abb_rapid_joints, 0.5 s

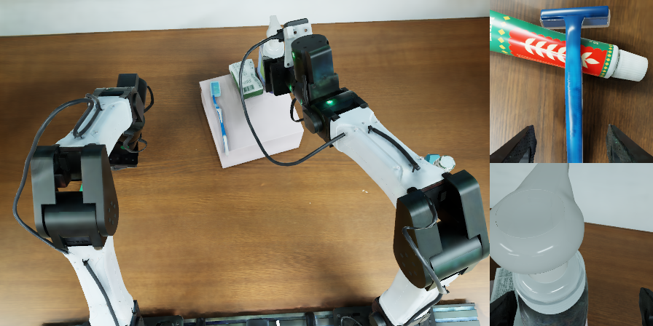R joints 20 106 77 -3 7 4, 521 -79 196, 84 18 -52, 22 -98 1, 80. L joints -2 124 86 -57 -25 -97, 384 308 25, -5 41 -91, 100 9 -1, 45. Camera 22 29 899, 36 -2 -93, -5 -100 0
T_ROB_R: MoveAbsJ [20.2,106.2,77.3,-3.1,6.8,4.2], vmax, fine, tool0;
T_ROB_R: g_MoveTo 80.2;
T_ROB_L: MoveAbsJ [-2.4,123.7,86.2,-56.5,-24.6,-96.9], vmax, fine, tool0;
T_ROB_L: g_MoveTo 45.3;

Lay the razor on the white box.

T_ROB_R: MoveAbsJ [18.9,69.7,53.7,-8.3,8.1,5.1], vmax, fine, tool0;
T_ROB_R: g_MoveTo 86.4;
T_ROB_L: MoveAbsJ [-1.8,124.3,85.9,-55.3,-24.8,-95.2], vmax, fine, tool0;
T_ROB_L: g_MoveTo 45.1;
